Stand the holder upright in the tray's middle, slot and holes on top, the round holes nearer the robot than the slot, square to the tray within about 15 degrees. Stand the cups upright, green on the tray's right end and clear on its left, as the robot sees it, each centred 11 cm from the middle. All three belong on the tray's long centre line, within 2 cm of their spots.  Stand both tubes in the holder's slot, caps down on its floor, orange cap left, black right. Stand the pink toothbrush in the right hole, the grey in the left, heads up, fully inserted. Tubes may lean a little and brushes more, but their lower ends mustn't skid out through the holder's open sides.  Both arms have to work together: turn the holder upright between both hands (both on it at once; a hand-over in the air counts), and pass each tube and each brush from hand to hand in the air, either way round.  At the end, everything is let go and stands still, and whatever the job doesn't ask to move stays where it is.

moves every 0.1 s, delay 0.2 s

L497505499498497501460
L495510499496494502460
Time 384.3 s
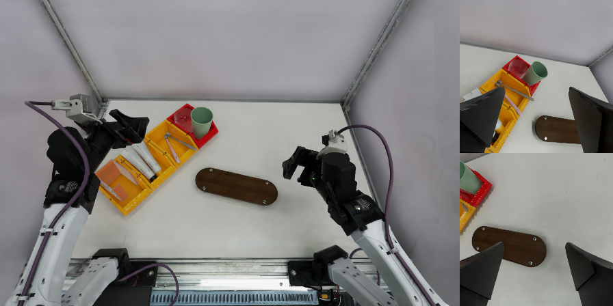C556 R557663350487546588595532498091 L437631366524504597588456480091

L489520498491488503466
L485528496488484505493
L482535495486480506500
L478538494484477508500
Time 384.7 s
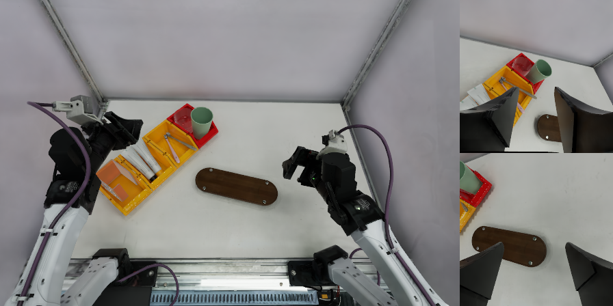C556 R557663350487546588595532498091 L436635366517511598589456489046

L475541494483476508500
L473541493483475509500
L471541494483474508500
L472542493482474508500
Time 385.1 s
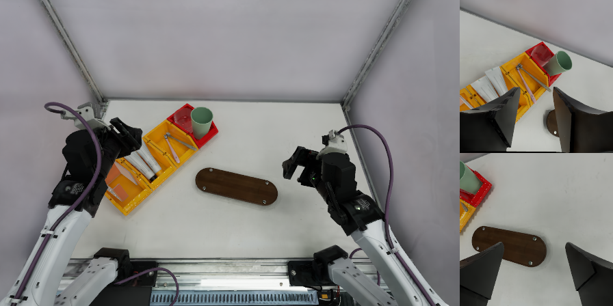C556 R557663350487546588595532498091 L431645364498525597592462512046

L473542493482474507500
L473540492483474507500
L473536491484474507500
L474532491485474507500
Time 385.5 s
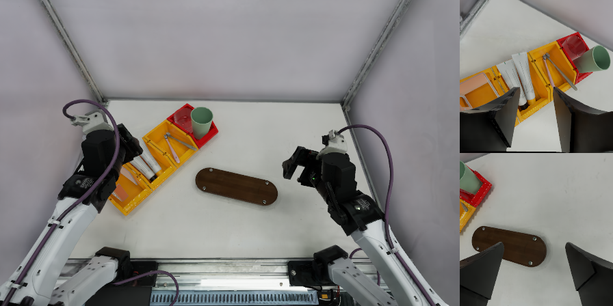C556 R557663350487546588595532498091 L425660363473544586588475540046

L475528491487475507500
L478520492490477507500
L481511494493480506500
L484505496496483505500
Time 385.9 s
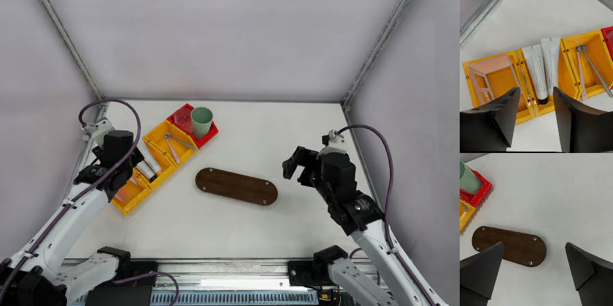C556 R557663350487546588595532498091 L420672360456555571581489558046

L486502497497485504500
L488501497498487504500
L490499498498489504500
L491498498499490504500
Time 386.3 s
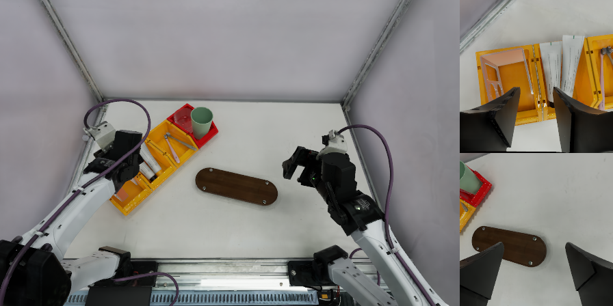C556 R557663350487546588595532498091 L416677359446558561573496568046

L491497499499491504500
L491498499499491504500
L492497499499492504500
L493494499500493504500
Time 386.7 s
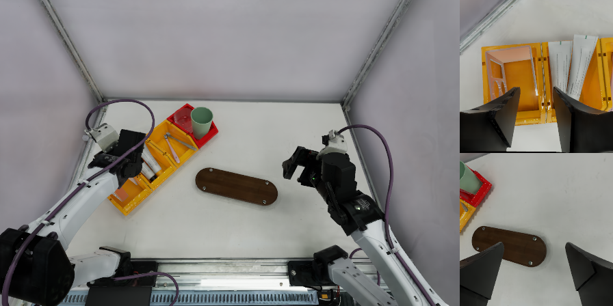C556 R557663350487546588595532498091 L415680358441560555568500573046

L494492500501495504500
L495489500502496504500
L495489501502497504500
L496489501502497504500
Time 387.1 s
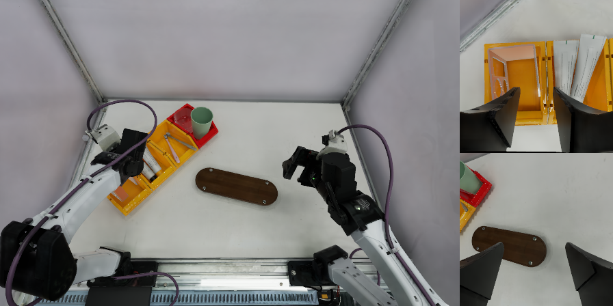C556 R557663350487546588595532498091 L414681358440560552566501575046

L496490501502497503500
L497491501501498503500
L498495500
hold
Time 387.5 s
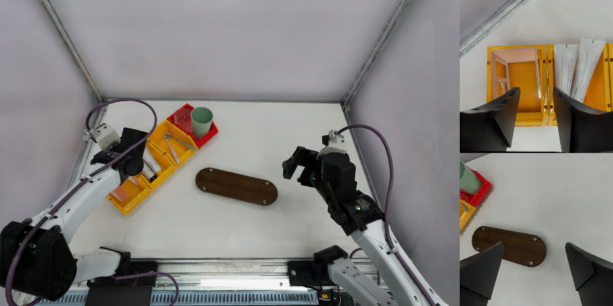C556 R557663350487546588595532498091 L413678358437558552564501576046

hold
hold
hold
hold
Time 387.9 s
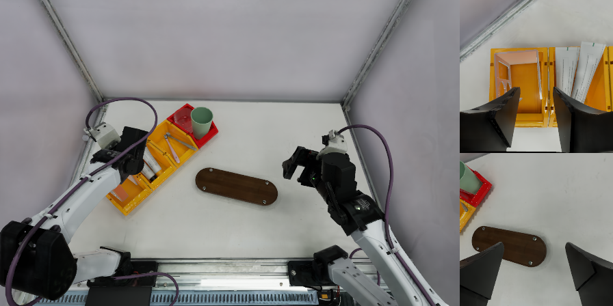C556 R557663350487546588595532498091 L413678358436557551564502577046

L496502506500496499500
L492504511500492499500
L488513513501492500500
L485519511501493500500
L484521508502495500500
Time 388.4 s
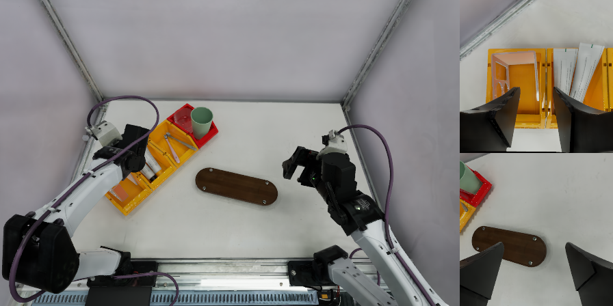C556 R557663350487546588595532498091 L413679361435558549562503579046

L487522505502496500500
L491523503
L493521502
L494518501
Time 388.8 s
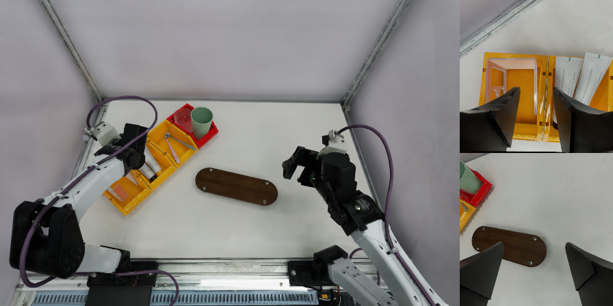C556 R557663350487546588595532498091 L410685363433558546558502582046

L494516500
L495515499
L495516498
L495516497
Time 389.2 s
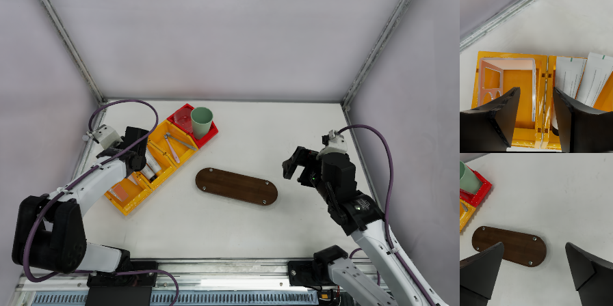C556 R557663350487546588595532498091 L409687364433557547557501582046

L495514497
L495511497
L495508497
L495508496
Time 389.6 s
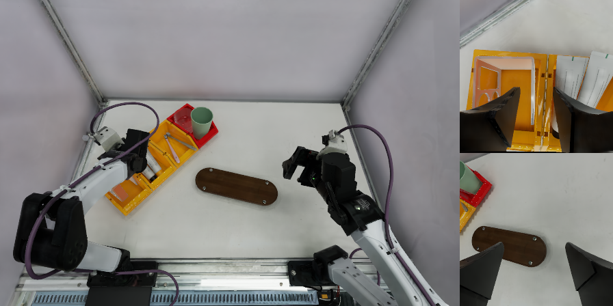C556 R557663350487546588595532498091 L409690364433557547557500582046

L495508495
L495508495
L496507496
L498504498
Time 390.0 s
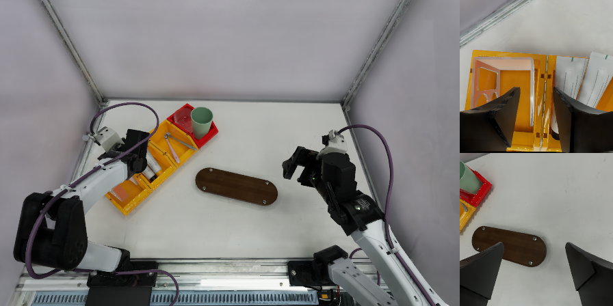C556 R557663350487546588595532498091 L409691364432557547557501582046

hold
hold
hold
hold
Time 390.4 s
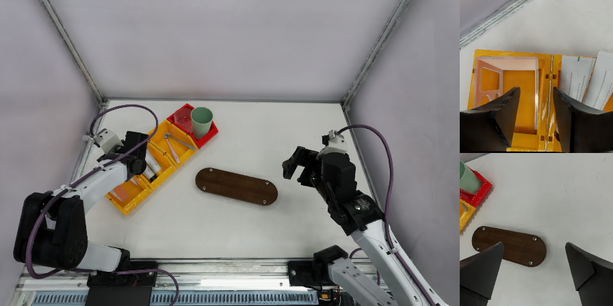C556 R557663350486546588595532498091 L408691363432557546557502582046

L500500500500500499460
L500501500500500499460
L500500500500501499467
hold
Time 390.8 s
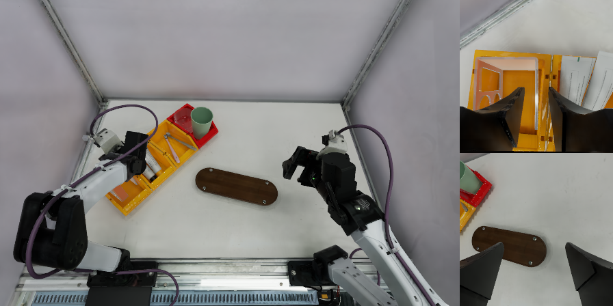C556 R557663350486546588595532498091 L408691363432557546557501582004

hold
hold
hold
hold
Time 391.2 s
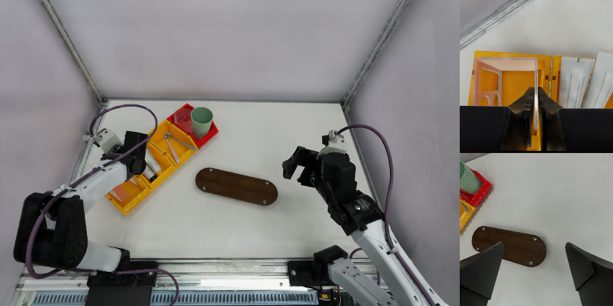C556 R557663350486546588595532498091 L408691363432557547557502582004

hold
L501489499
L501478499
L502463499499501500498
L501449501500501501498
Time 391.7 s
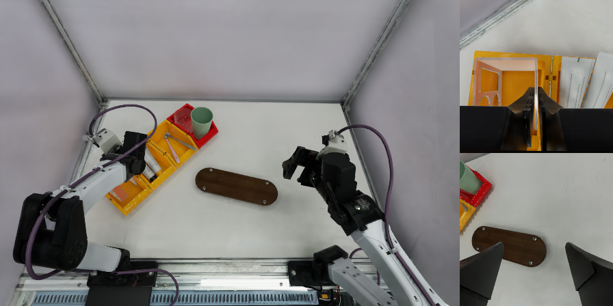C556 R557663350486546588595532498091 L408691362433559546558502581004

L500450505502501502498
L499448503503503504498
L498450500501505505498
L498444500500506506498
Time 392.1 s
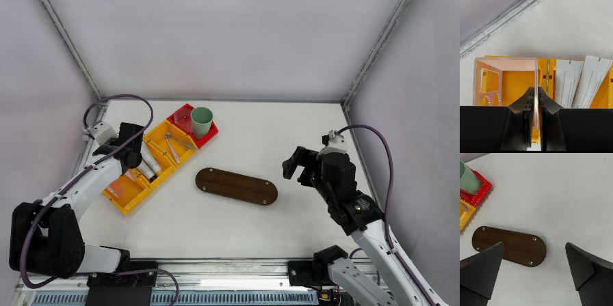C556 R557663350486546588595532498091 L408680363434558548559501580004

L498448503502505505498
L500446502503506506498
L501447500501507506498
L502442500501509507498
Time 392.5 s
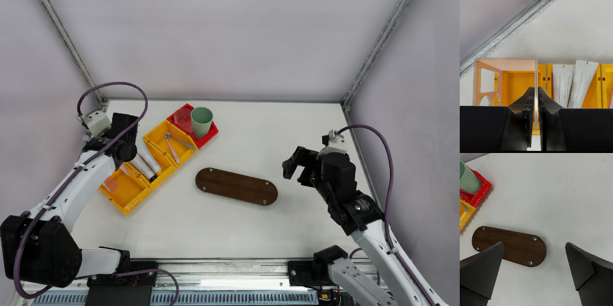C556 R557663350486546588595532498091 L408669363435556551564504577004

L502447501502508506498
L517461496503513508498
L531475491502517511498
L530483492502515510498
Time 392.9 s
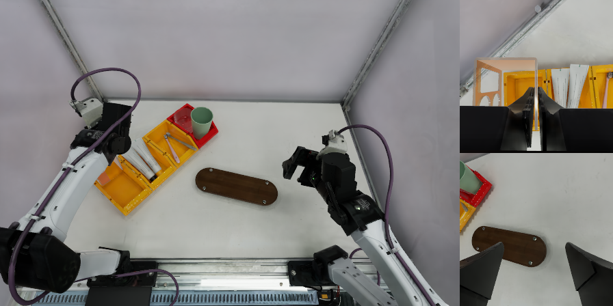C556 R557663350486546588595532498091 L408657363437554556569508572004

L529491491502514511498
L526495492503512512498
L525496493504511512498
L532495493506513512498
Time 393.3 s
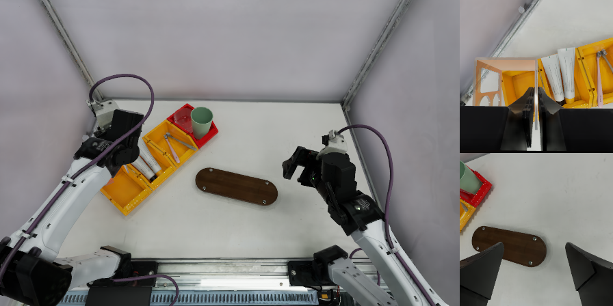C556 R557663350486546588595532498091 L420657360445552566582515556004

L532493494508513512498
L528492495508511511498
L531492495508511511498
L532492495509511511498
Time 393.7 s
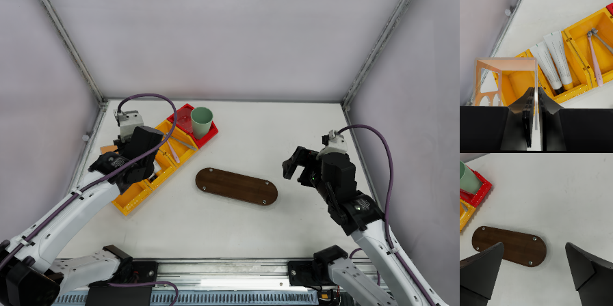C556 R557663350486546588595532498091 L432662356455548575589525537004

L529493495508510510498
L531494494508511509498
L531493494508512509498
L529493495508511508498
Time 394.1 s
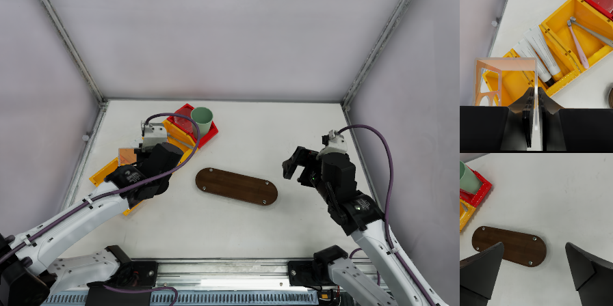C556 R557663350486546588595532498091 L444665352465543583592534521004

R495500502499497498460 L533494494508512509498
R489499504497495497460 L534494494508512509498
R487499505497494496461 L532494495508511509498
R478493508496489494487 L534498494507512509498
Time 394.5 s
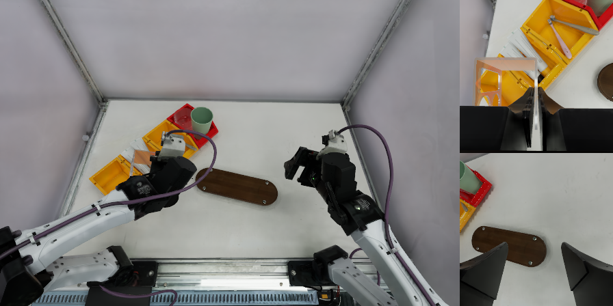C556 R557663350486547587595531498052 L454667349476540588591540507004

R472489511495486492492 L536500494507512510498
R472486510496485492500 L533498495507511509498
R469486511495484491500 L537499494506512509498
R469490509494483490500 L537498493507513509498
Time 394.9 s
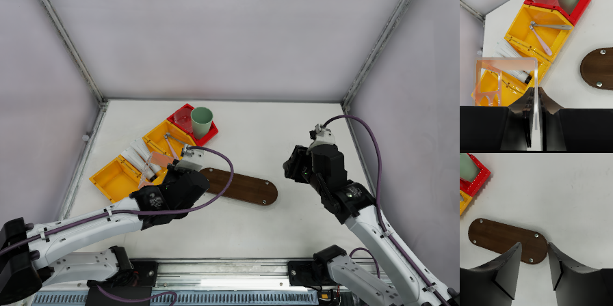C556 R550664354481554582597525506040 L465670346488538592587549491004

R471491508494484491500 L535497494507511507498
R470492508494483490500 L537499492506513508498
R470493507493482489500 L539499493506513508498
R472492507494483490500 L536499493506512507498
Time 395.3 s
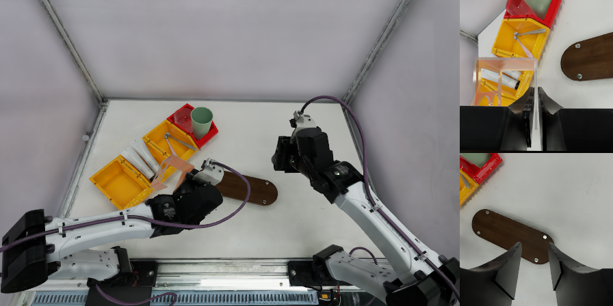C556 R542663357475562575597518518040 L476673343500537593579557478004

R470493507493483490500 L540501491505514507498
R470495505492482489500 L543502490504515507498
R472494505493483491500 L541501491504514505498
R470495505492482490500 L545502489503516506498
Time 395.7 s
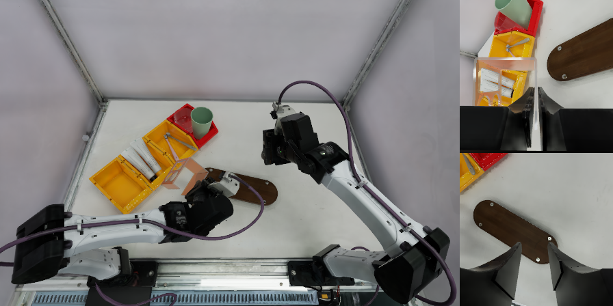C556 R533661361471569566594510532040 L486676340510536593569565467004

R471496504491482489500 L548500489503517505498
R473495503492483490500 L546498490503516504498
R467497502491482489500 L550497489502517503498
R465501498489480488500 L553494489502517502498
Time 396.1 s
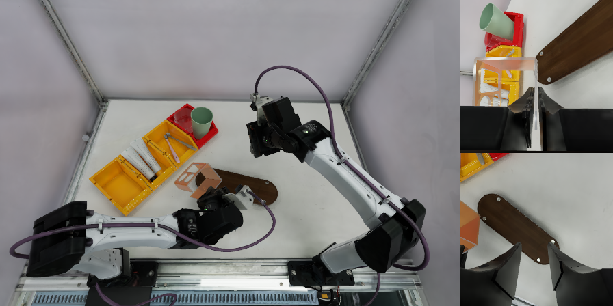C556 R523659365467576556589505545040 L496682336520539590554572456004

R470500497491483490500 L547489492503514499498
R473507488493487492500 L540487493503511498498
R481511480494492494500 L530485496503507496498
R481506480496494496500 L527484497503505495498
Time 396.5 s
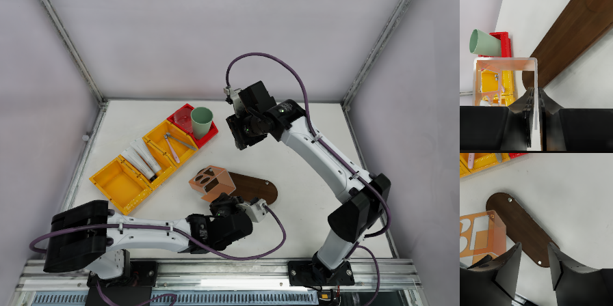C556 R512661366467583544581501559040 L505686334530542585540575448004

R480505486498496497500 L525484497503504494498
R483504491498498498500 L524485497503504494498
R488503494 L522484497502503494498
R491500495 L520484498502502494498
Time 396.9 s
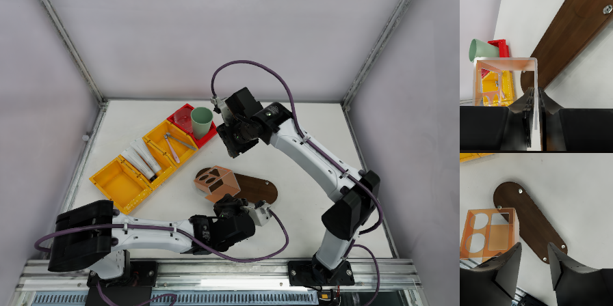C556 R506664362466586539577501564040 L508686333533543584537576447004

R492499495 L519483498502501493498
R492500495 L517484498502501494498
R491501495 L517485498502500494498
R491502496 L516485498503500494498
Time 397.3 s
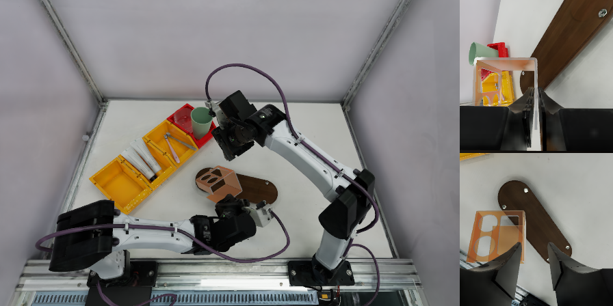C556 R505664360466586539577501564040 L508686333534543584537576446004

R493503497 L514486499502500494498
R495503499 L507490500502499496498
R497503501 L501494502502498498498
R498503502 L499496502
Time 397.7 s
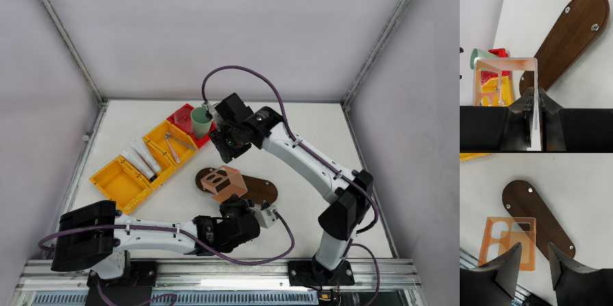C556 R503664358466586538577502564040 L513683332537541583539575446004

R498502502 L498498502
R498503502 L499499502
R497502501 L499500501
R497501501
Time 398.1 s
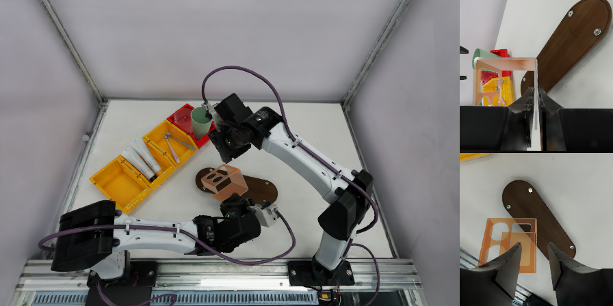C556 R503665359467586539577501563040 L513682333537539584540575448004

R498499501
R499498501
R500497501
R500498501
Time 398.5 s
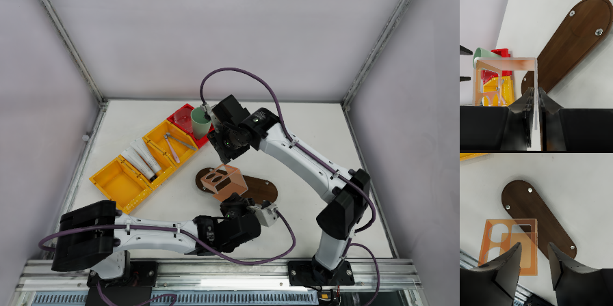C556 R502665359468586539578500563040 L513682333536539585540575448004

R500498501
R500498501
R500498500
hold
R500498500
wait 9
R499505501498499497500
R499512501495499495500
R498523501491498491500
R500535497487498488500
R504533494487498488500
